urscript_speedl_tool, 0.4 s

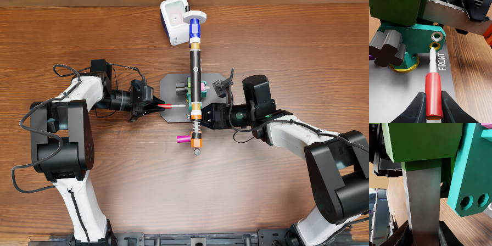R 34 808 279, -91 41 8, 41 87 27, 24. L -68 831 324, 92 38 2, 2 1 -100, 14. Camera 896, 0 95 31, 100 0 0

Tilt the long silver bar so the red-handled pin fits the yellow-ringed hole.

speedl(in_tool([0.000, 0.000, 0.000, 0.00, 0.00, 0.00]), a=5) # right
rq_move(255) # right
speedl(in_tool([0.001, 0.000, 0.001, 0.00, 0.00, 0.00]), a=5) # left
rq_move(255) # left
